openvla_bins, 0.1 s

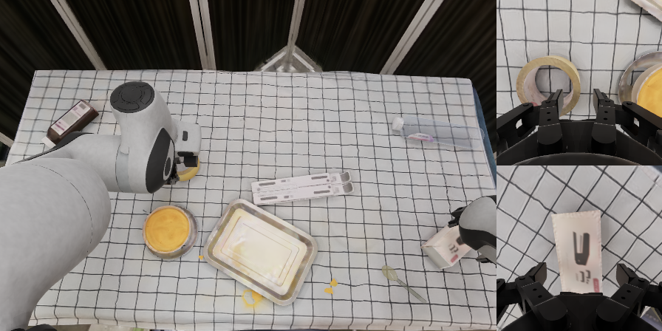R 516 178 765, -2 36 93, 52 80 -30, 85. L -185 8 814, -1 36 93, 0 93 -36, 38. Camera 858, 1 -36 -93

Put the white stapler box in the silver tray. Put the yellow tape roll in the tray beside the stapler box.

128 131 136 128 128 128 255 128 131 136 128 128 128 113
